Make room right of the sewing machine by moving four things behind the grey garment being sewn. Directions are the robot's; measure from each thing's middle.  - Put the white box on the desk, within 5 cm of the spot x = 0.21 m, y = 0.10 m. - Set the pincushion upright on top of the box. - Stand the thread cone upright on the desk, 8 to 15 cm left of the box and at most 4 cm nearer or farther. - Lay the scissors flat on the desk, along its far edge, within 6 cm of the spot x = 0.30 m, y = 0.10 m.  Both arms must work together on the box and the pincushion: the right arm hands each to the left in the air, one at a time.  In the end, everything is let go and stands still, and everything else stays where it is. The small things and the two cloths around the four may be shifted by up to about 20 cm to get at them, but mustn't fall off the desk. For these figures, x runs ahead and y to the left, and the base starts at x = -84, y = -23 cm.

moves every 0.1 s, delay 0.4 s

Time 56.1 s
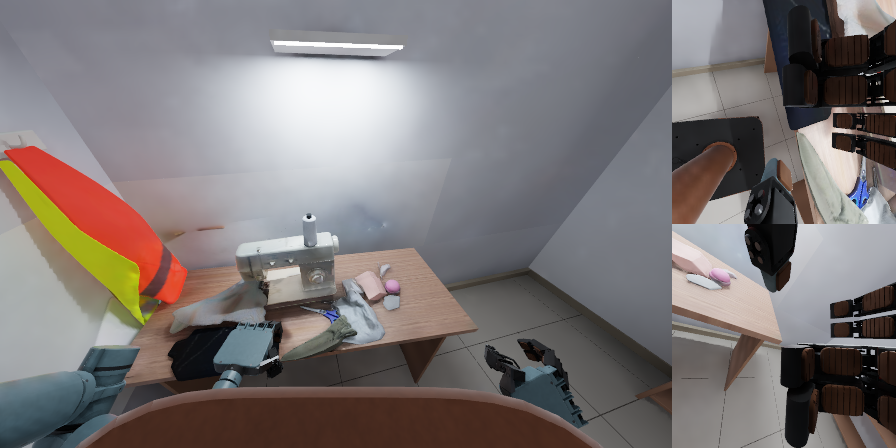C533 R606632305500560580400497502071e599629229 L454651311504598483468518593070e386617273 E500534

B519498493
B519498493
B520498494
B520497494
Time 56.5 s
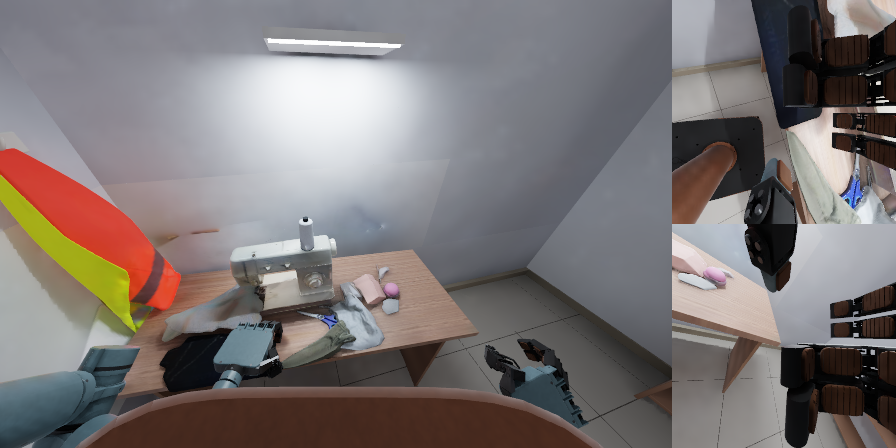C533 R600635308500560580400497503071e592632232 L448654314504598483468518593070e379620277 E500534

B520497494
B519497493
B519498493
B519498493
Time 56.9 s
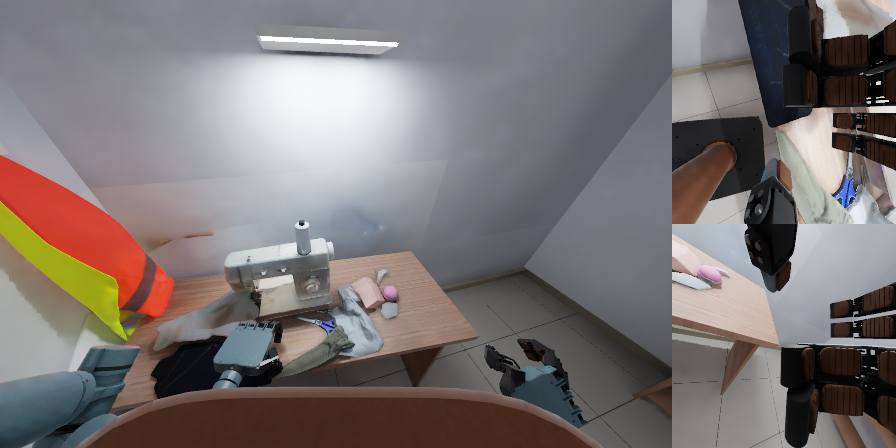C534 R606633302501560580400497503071e598630225 L454652308504598483469518593070e385618271 E500534

B519498493
B519498494
B519498494
B519498493
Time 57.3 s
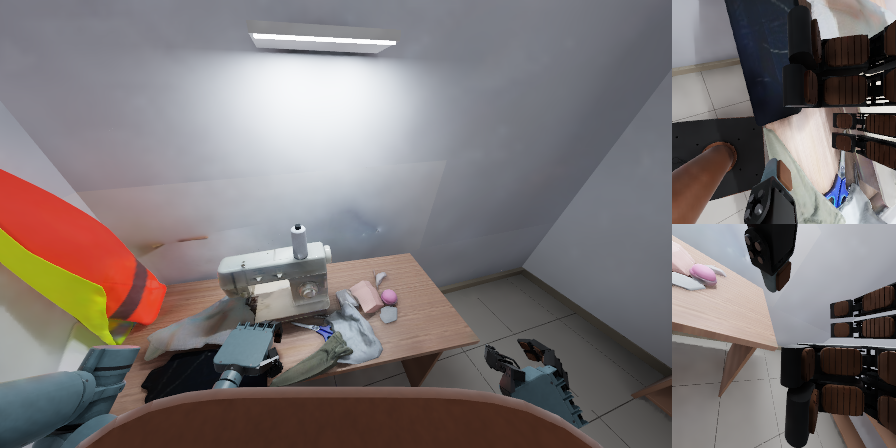C533 R607633303500560580400497502071e600630227 L455652309504598483468518593070e386618271 E500534

B514498495
B509498497
B505499498
hold
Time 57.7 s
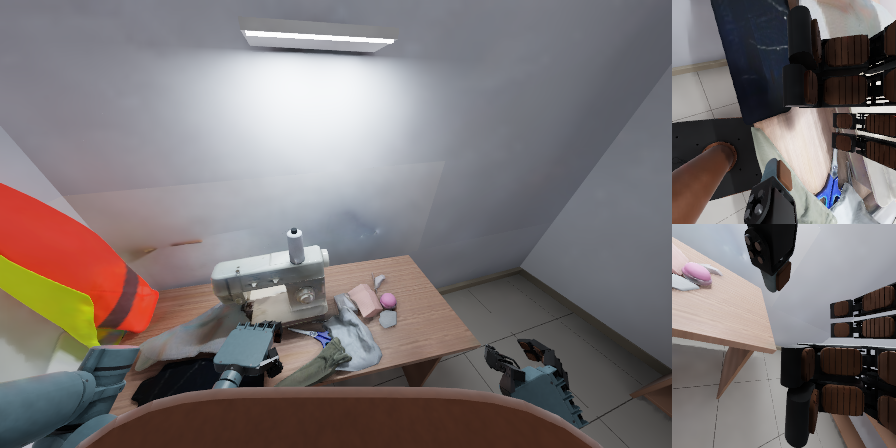C534 R606634303501560580400497503071e598631226 L454653310504598483469518593070e385619272 E500534

hold
hold
hold
L505502499501502501508
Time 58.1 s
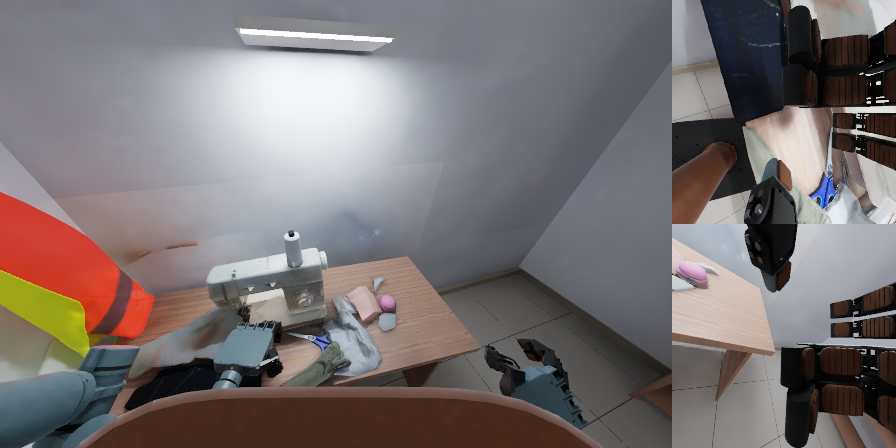C532 R606627303500560580400497503071e599624226 L454646309504598483468518593070e386612271 E500534

L511504498502504502508
L513505497501505503500
L513505497501504504500
L511504498502503503500
L511504497502504502508
L512505497501504503508
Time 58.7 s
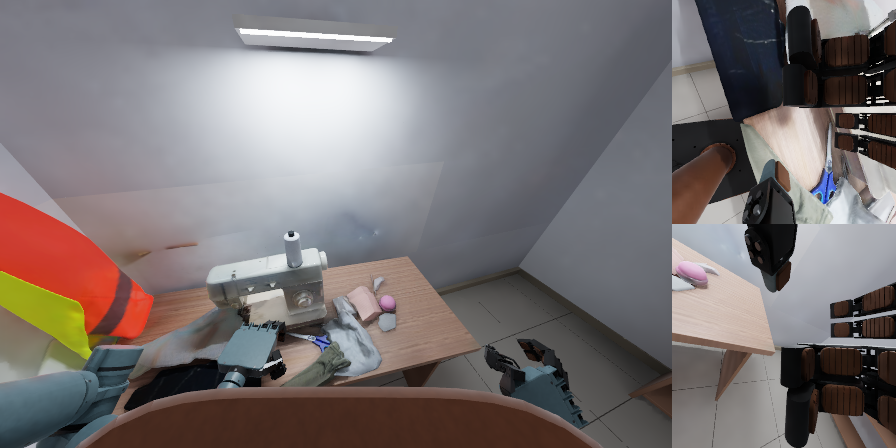C532 R606627303500560580400497503071e599624226 L457647308502599485471515595076e387612271 E500534

L513505497501504503500
L513505497502504503500
L510504497502504502500
L510504497501504502509
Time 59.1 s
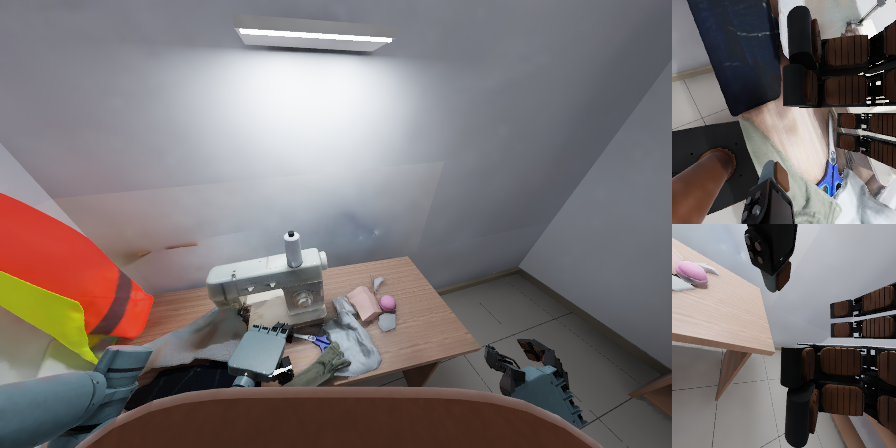C532 R606627303500560580400497503071e599624226 L461649308496599487476512596081e391613271 E500534

L511505498501503503509
L511504498501503503500
L510503497501503502500
L508503498501503502500
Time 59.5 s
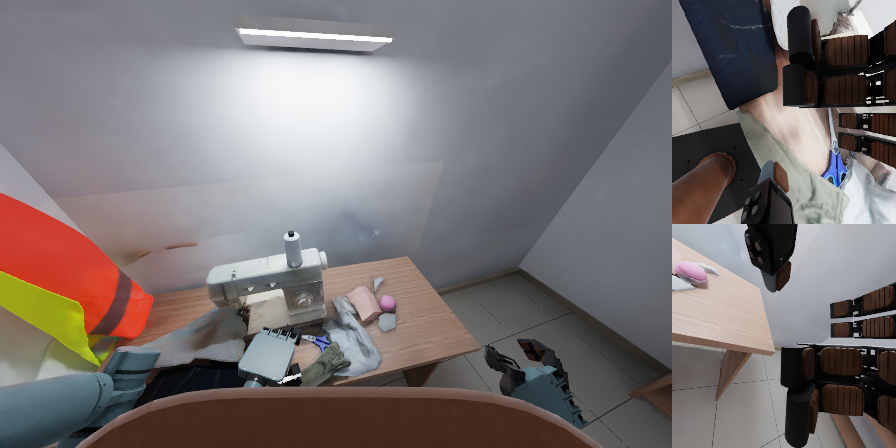C532 R606627303500560580400497503071e599624226 L466651306491599490482509598085e394614271 E500534

L507503498501503502500
L506502498
L506502499501501501508
L506502499501502501508
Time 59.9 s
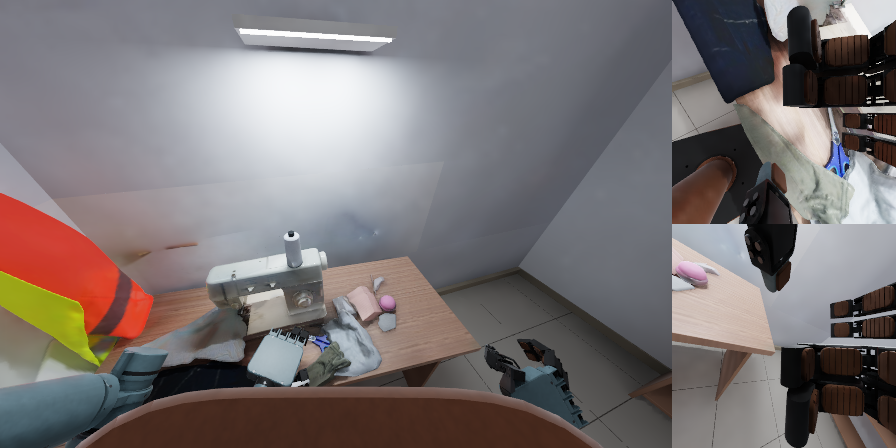C532 R606627303500560580400497503071e599624226 L470652305487599492486506599090e397614271 E500534

L505502498501502501500
L504502499
L504502499500501501500
L504502499500502502500
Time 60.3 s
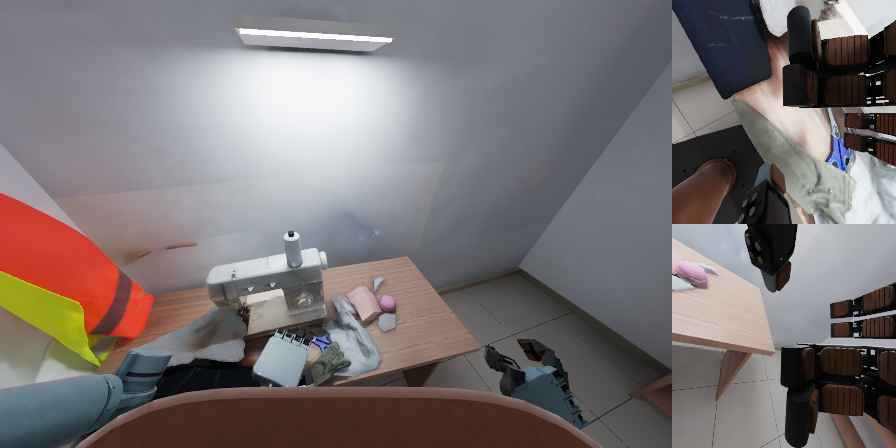C532 R606627303500560580400497503071e599624226 L473653305485599493488505599095e399615271 E500534

L504502499
L503501499
L503501499501501500500
L503501500
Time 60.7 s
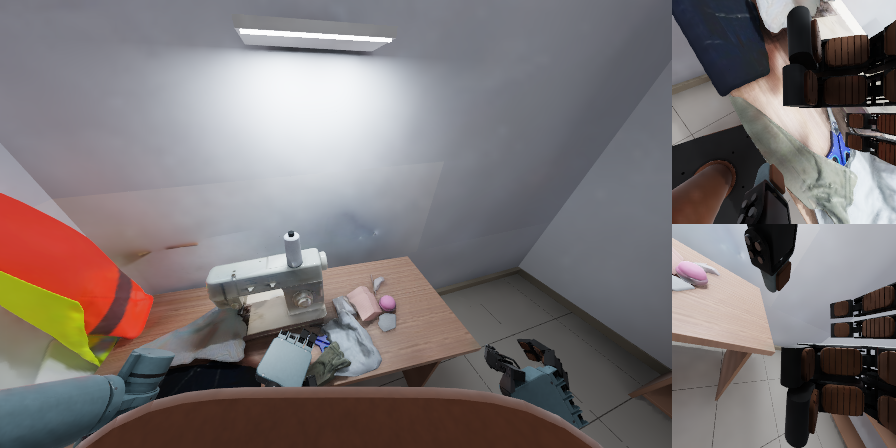C532 R606627303500560580400497503071e599624226 L475654304483598495491504599097e400615270 E500534

L502501499500501501500
L502501499
L502501500
L502501500501501501500
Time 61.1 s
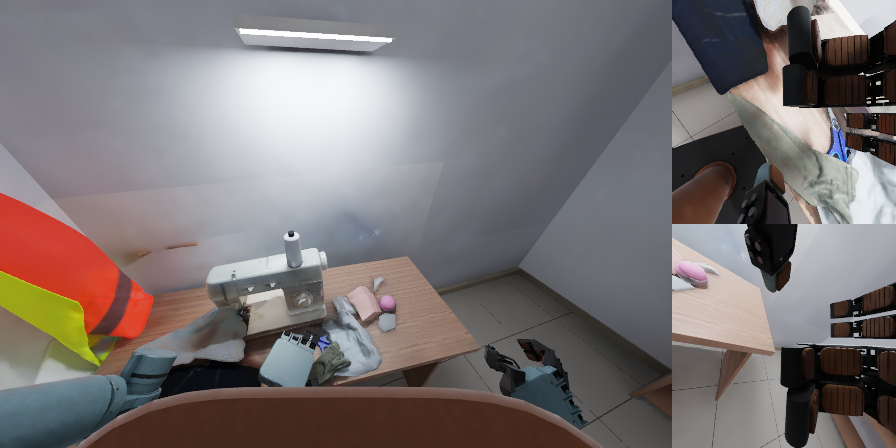C532 R606627303500560580400497503071e599624226 L476655304482598496492503600097e401615270 E500534

L502501499
L503501499
L503501499
L502500499500501501500
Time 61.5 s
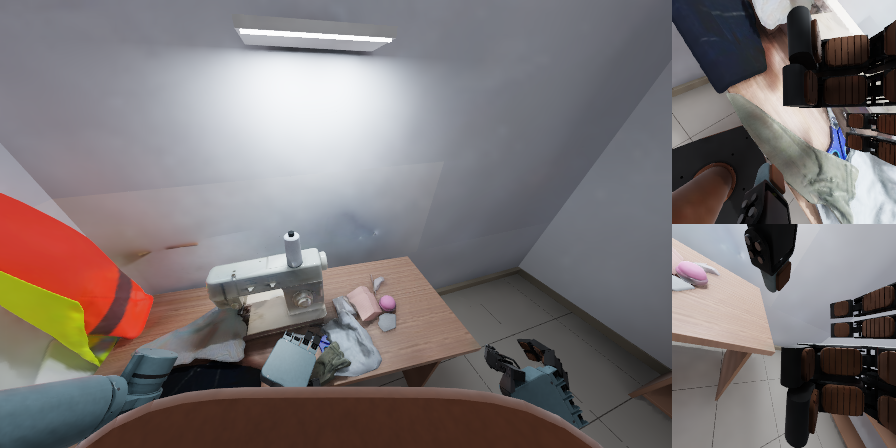C532 R606627303500560580400497503071e599624226 L477655304481598496493502600097e402615270 E500534

L502501499
L502501500
hold
hold
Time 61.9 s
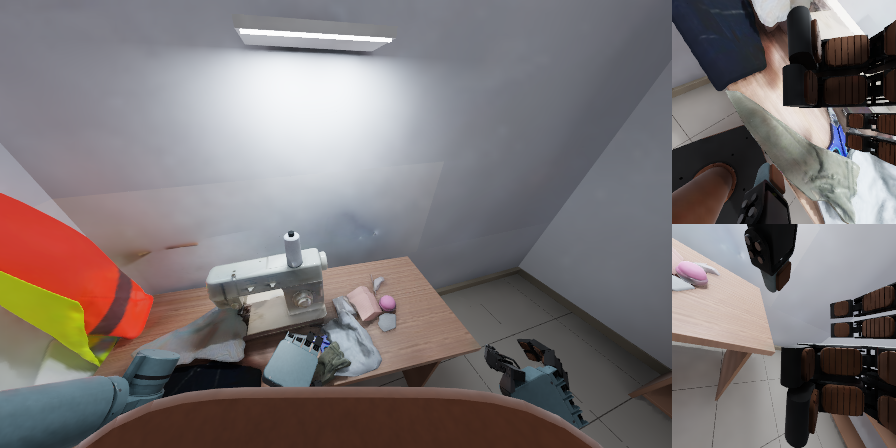C532 R606627303500560580400497503071e599624226 L478655304480598497494502600097e403615270 E500534

hold
hold
L500506499
L501512498
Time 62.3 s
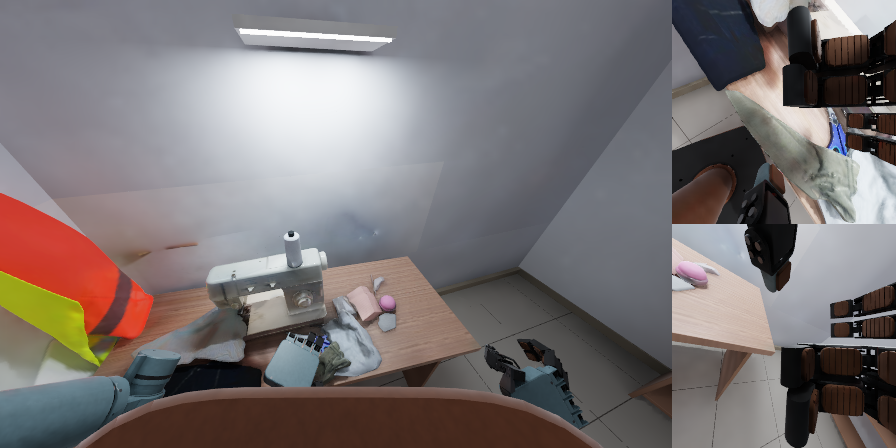C532 R606627303500560580400497503071e599624226 L478655304479598497494502600097e403615270 E500534

L500510498
L500509498
L501512498
L500509498
L500508499
L500511500
